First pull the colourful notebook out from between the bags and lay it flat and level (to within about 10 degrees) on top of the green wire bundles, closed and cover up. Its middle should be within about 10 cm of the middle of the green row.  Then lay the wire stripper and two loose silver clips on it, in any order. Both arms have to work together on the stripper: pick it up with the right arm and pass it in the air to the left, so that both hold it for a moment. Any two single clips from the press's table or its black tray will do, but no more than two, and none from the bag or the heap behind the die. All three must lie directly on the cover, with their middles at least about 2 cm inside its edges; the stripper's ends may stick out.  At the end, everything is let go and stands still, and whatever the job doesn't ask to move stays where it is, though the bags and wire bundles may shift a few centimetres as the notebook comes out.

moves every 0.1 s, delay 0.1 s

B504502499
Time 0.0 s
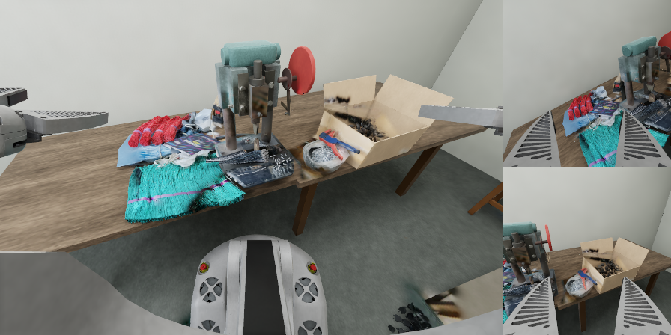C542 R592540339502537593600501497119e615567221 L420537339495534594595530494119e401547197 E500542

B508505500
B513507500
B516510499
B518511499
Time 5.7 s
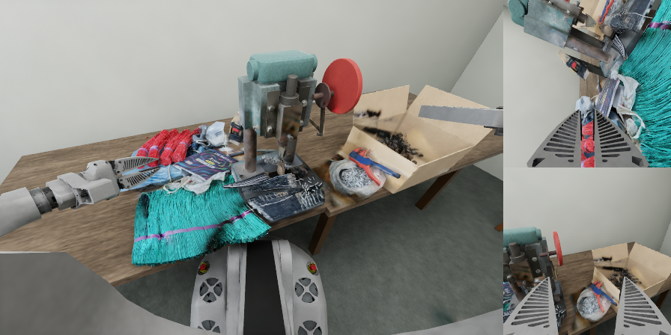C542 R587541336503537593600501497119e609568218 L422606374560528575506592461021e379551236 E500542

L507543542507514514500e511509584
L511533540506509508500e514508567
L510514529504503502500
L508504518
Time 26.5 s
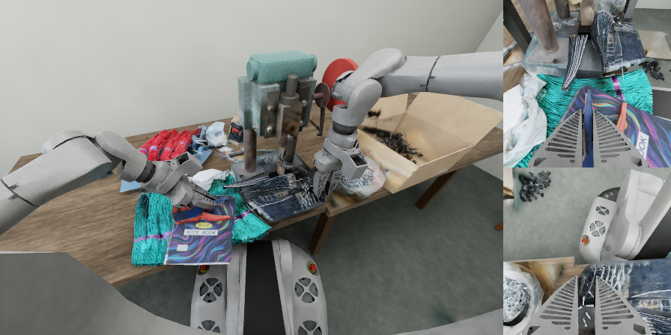C542 R554629364500600500404500471027e603531310 L465634359552581526544501410016e380551265 E500542

hold
hold
R499501501500500500487 L500500500500500500514
R499501502500500500487 L500500500500500500513
R500502502500500500493 L496493497500500500512
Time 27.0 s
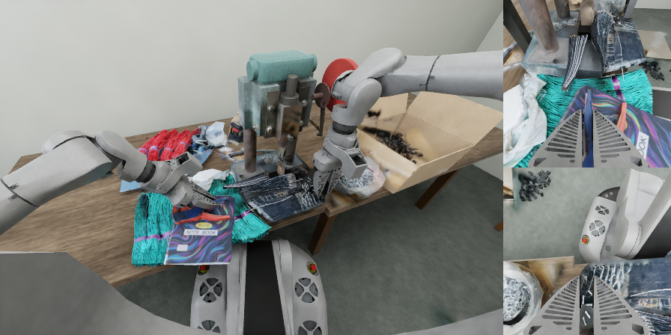C542 R554629364500600500404500471021e603531310 L465634359552581526544501410016e380551265 E500542

R501502501e499492502 L492487495
R501502500e500491502 L484478488
R501499503 L478473482500499499500
L470473474500498497500
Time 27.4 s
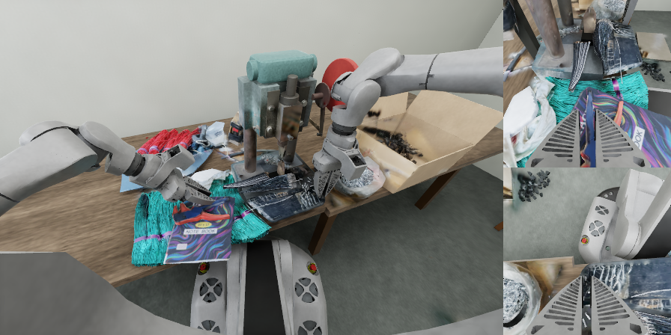C542 R554630365500600500404500471013e603529310 L460625359553580529545503411026e378547260 E500542

R501502500 L467477463500499495500
R501502500 L464481457500499493500
R501503499 L464483453499498492500
R502504499 L463483456500497491500e506495436
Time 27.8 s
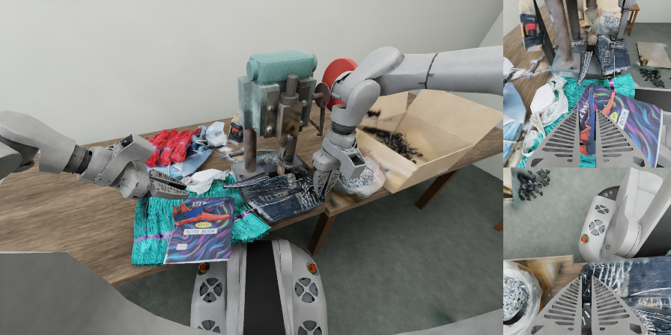C542 R553630365500600501404500471013e603528310 L445610350557574535548504412026e375541240 E500542

R502505499e499495502 L464480460501497491500e508490442
R501505498e499494502 L468484464500497492500
R500500503 L473485471500497493500
R501501502 L482488481500498495500e503484478
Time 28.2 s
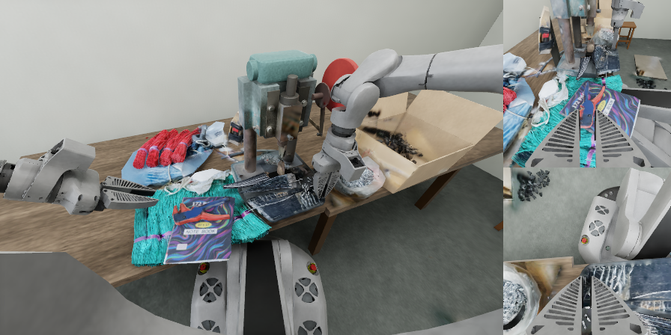C542 R553631364500600500404500471013e603527311 L431600337563567539551502414026e378539219 E500542

R502502500 L489492488500499497500e499477486
R502502499 L495501492
R502502499 L499502496
R502502499
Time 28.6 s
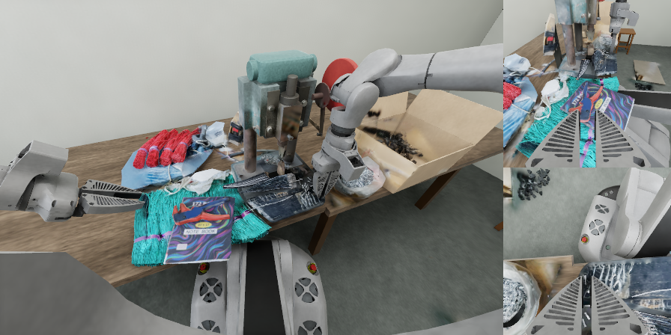C542 R553631365500600501404500471013e602527311 L426598333565564541553500415026e378535214 E500542

R502502499
R501501499
hold
hold
hold
R500501499
R500502499
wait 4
R500501500500500500495
R500502500500500500495
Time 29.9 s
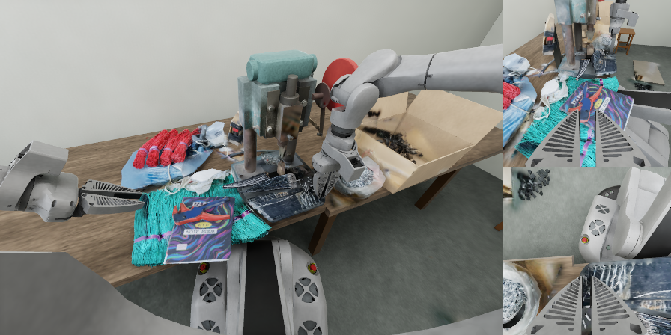C542 R553632365500600500404500471011e602527311 L426598333565564540553500415026e378535214 E500542

R501501500500500500495
R501501501500500500495
hold
hold
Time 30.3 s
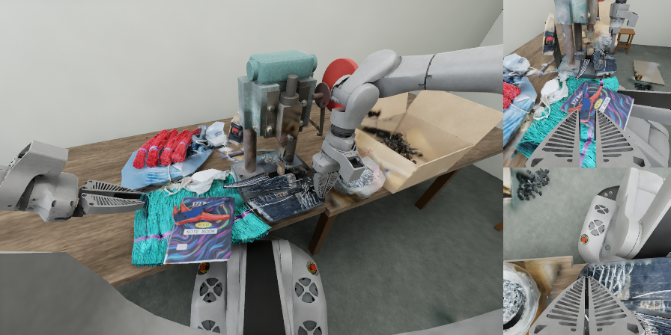C542 R553632365499600500404499471002e602527311 L426598333565564540553500415026e378535214 E500542

hold
hold
R502501501500499499508
hold
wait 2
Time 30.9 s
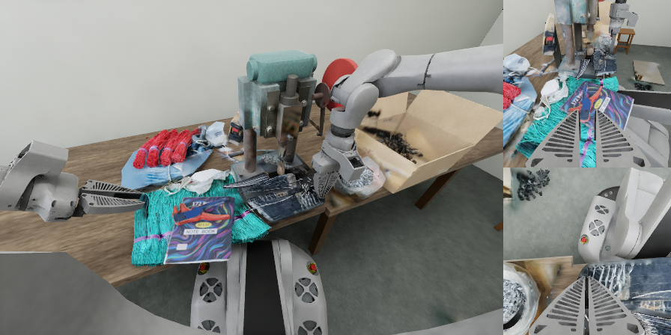C542 R553632365499600500404499471001e602527311 L426598333565564540553500415026e378535214 E500542

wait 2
R499492498
R497484496
R483471492501497501500
R472464488502494501500
